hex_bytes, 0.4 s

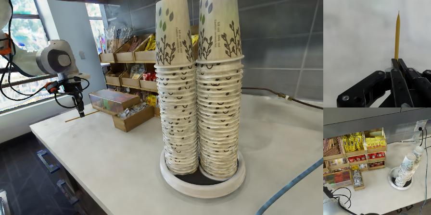R -439 294 724, 0 100 -1, -62 1 79, 5. Camera 341, -4 38 92, 99 11 0

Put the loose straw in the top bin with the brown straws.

7FA8007FA800800800F20
